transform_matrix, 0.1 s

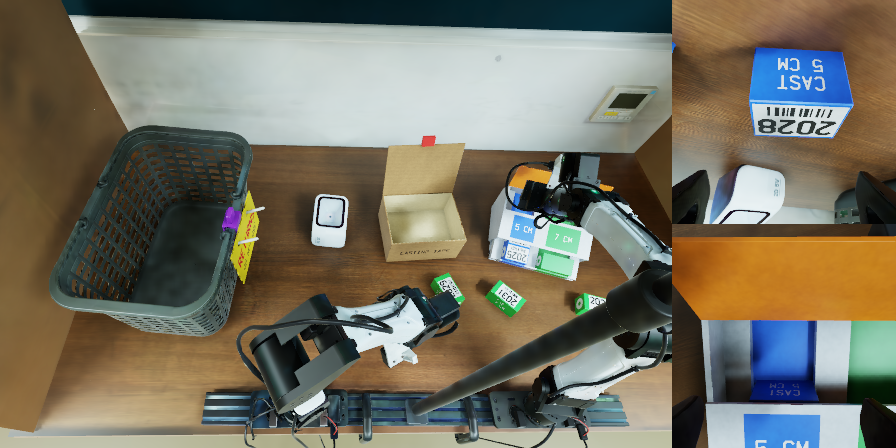R 447 -317 172, 60 -17 -78, -27 -96 0, 80. L 187 103 90, 46 28 -84, -52 85 0, 75. Camera -119 211 940, 54 -3 -84, 0 -100 4
right matrix: 0.751 -0.271 0.602 0.447 -0.214 -0.962 -0.167 -0.317 0.625 -0.004 -0.781 0.172; gripper: 0.080
left matrix: -0.720 -0.522 0.457 0.187 -0.438 0.853 0.283 0.103 -0.538 0.004 -0.843 0.090; gripper: 0.075

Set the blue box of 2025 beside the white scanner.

right matrix: 0.816 -0.265 0.514 0.408 -0.226 -0.964 -0.139 -0.303 0.532 -0.003 -0.846 0.135; gripper: 0.086
left matrix: -0.720 -0.522 0.458 0.187 -0.439 0.853 0.282 0.103 -0.538 0.002 -0.843 0.090; gripper: 0.076
